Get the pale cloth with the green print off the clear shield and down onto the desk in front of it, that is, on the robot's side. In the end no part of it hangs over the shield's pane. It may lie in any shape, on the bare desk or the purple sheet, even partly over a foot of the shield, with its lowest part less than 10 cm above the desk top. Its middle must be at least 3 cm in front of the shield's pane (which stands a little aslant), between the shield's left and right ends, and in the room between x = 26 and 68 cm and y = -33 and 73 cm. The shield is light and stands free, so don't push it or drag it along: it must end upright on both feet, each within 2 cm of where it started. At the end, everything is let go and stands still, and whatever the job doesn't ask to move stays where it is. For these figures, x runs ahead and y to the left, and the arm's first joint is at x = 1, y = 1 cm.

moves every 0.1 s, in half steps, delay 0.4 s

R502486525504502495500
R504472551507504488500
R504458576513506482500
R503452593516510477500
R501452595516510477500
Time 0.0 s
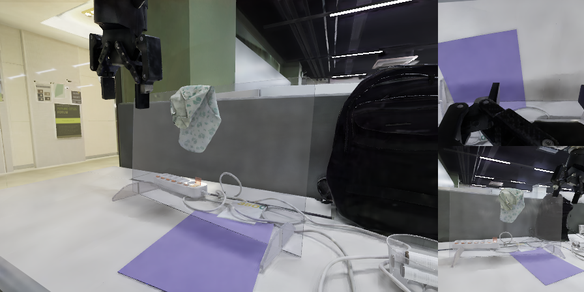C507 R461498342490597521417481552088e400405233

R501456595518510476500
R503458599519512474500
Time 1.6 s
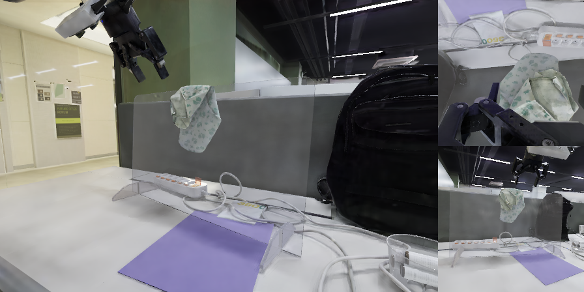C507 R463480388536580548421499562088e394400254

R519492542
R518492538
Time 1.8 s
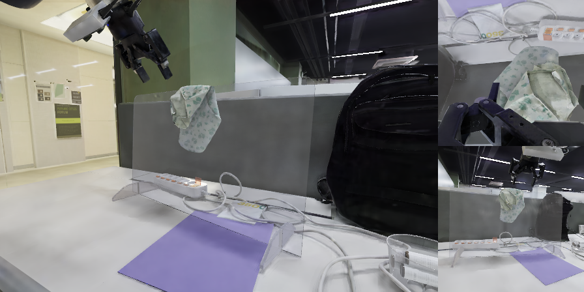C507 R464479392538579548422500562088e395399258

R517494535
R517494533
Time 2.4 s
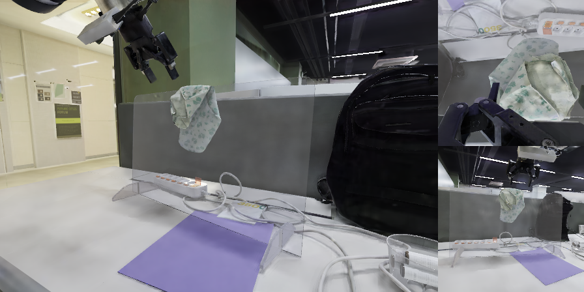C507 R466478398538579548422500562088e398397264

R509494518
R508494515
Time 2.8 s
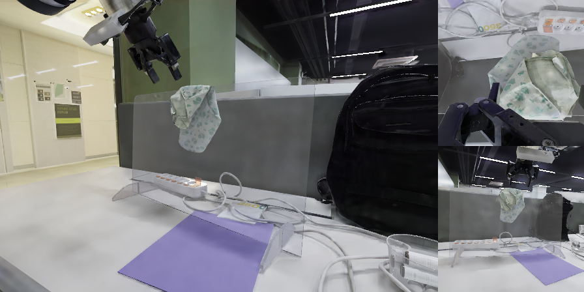C507 R468478400538580547422500562088e400397266

R505494512
R504496508
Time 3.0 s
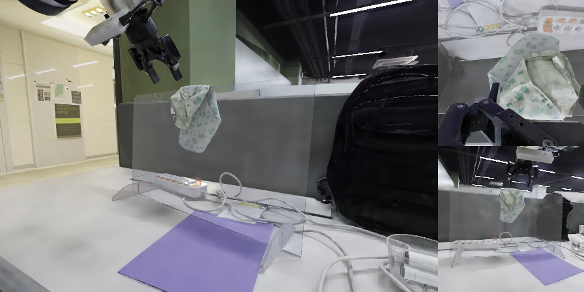C507 R468479400538580547422500562088e400397267

R503498505
hold
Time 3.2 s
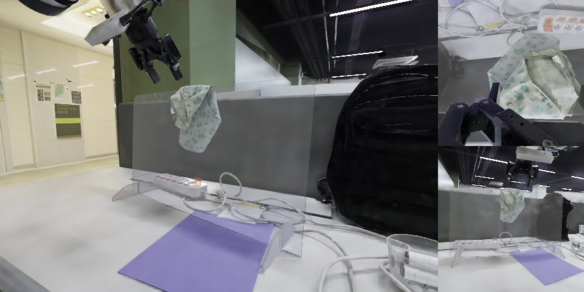C507 R468478400538579547422500562088e400397267

hold
hold
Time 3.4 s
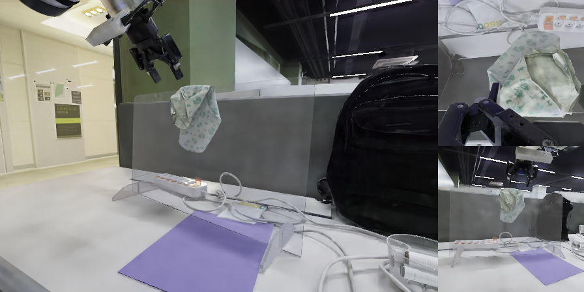C507 R469478401538579548422500563088e401397268

hold
hold
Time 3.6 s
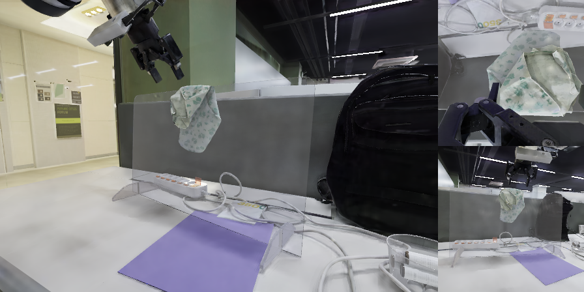C507 R469478402539579548422500563088e401396268

hold
hold
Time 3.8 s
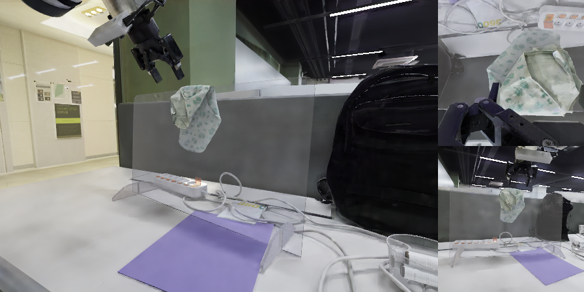C507 R469478402539579548422500563088e401396268

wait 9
R514516509501500498494
R529532522501498498494
R541548532502498501489
R543558539500498503494
R539552541
R532542543500498503495
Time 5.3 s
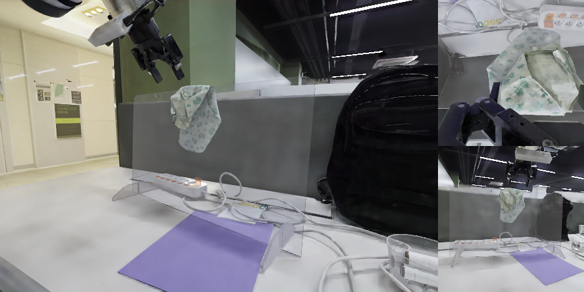C507 R470478402539579548422501563084e401396269

R526532540500498503494
R522526536
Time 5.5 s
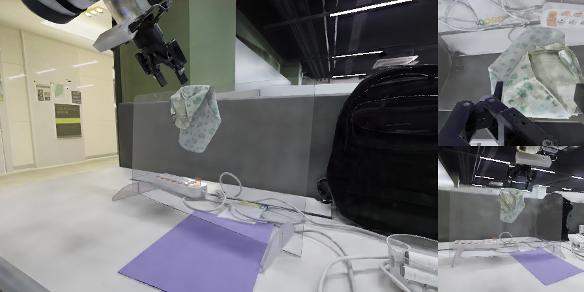C507 R472481403540578548422501562078e403396272

R518520531
R514514524
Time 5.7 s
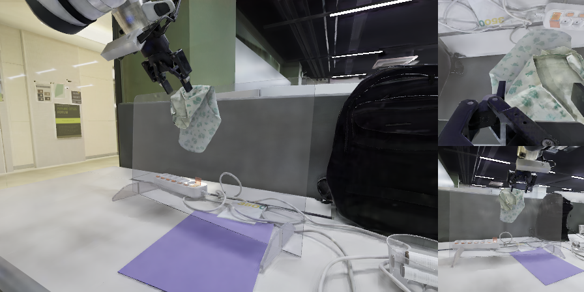C507 R475485405539578548422501562075e407396276

R510512522502500501494
R512512520502500501494
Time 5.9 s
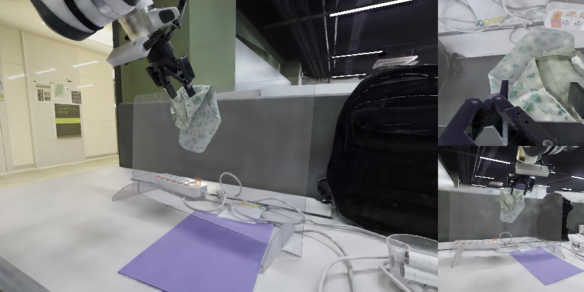C507 R477487407539578548421501562070e410396279

R512514520
R512514520
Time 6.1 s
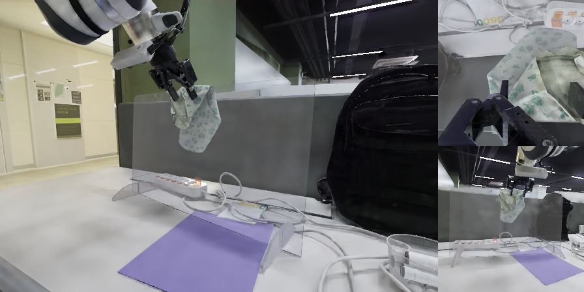C507 R478488409539579548421501562070e412396280

R510510519500500503460
R507504516500500503460
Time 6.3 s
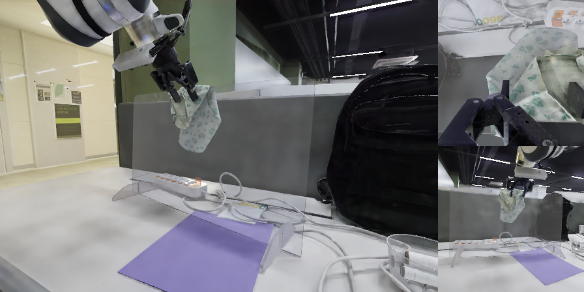C507 R478489410539578548421501562066e413396281

R505502512500498503460
R505500509502498501460
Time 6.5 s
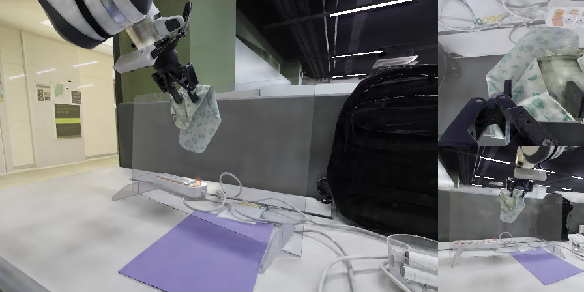C507 R479490410539578548421501562064e414396282

R504502508500498503460
R505502507500500503470
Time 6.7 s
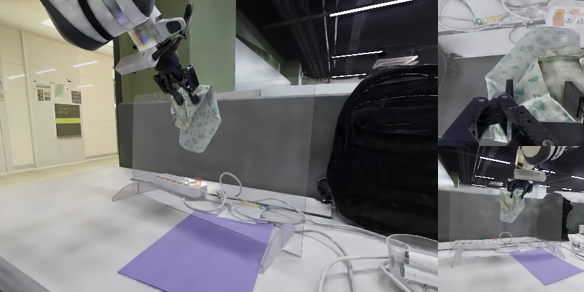C507 R479491411539578548421501562055e415396283

R505502507500500503481
R503502505499500502487
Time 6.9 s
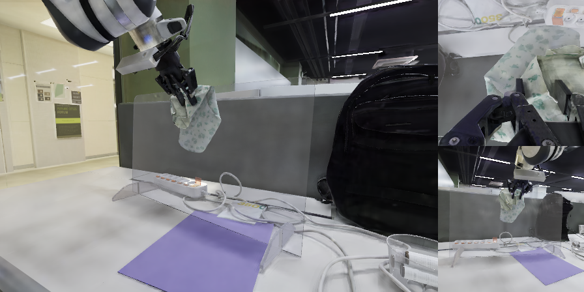C507 R480490411539578549421500562035e415396283

R502502504499500502487
R502504504499500502487
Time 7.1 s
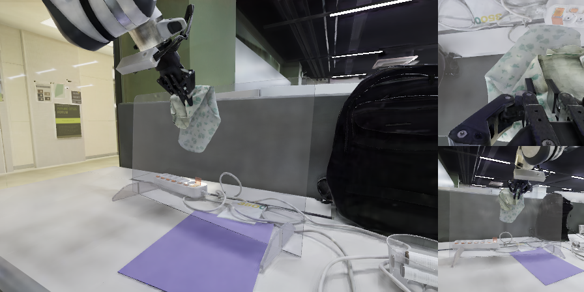C507 R480490412539578549421500562016e415396283

R502504501
R500504500
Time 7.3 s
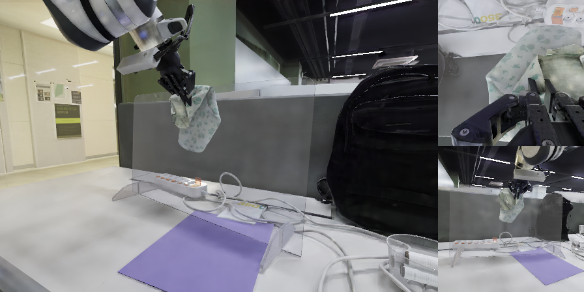C507 R480490412538578549421500562013e416396284

R498504499
R497486495
